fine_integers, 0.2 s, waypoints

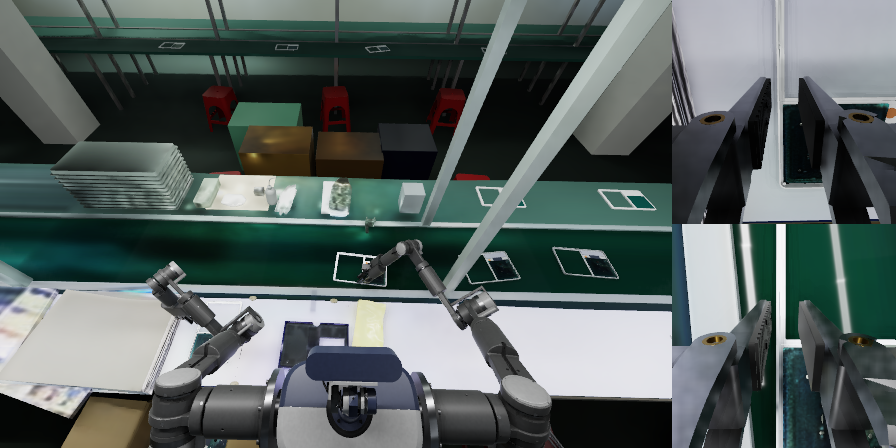R 592 -84 32, 5 44 -89, 99 -12 0, 19. L 355 638 75, 1 -1 -100, 0 -100 1, 19. Camera -67 32 1263, 63 1 -77, 2 -100 1
59247,-8424,3199,-20896,-18513,-4943,1867,35452,63777,7461,31320,36,128,1856

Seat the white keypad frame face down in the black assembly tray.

59243,-8417,3203,-20909,-18512,-4948,2134,35273,63716,7064,31425,3,103,2090
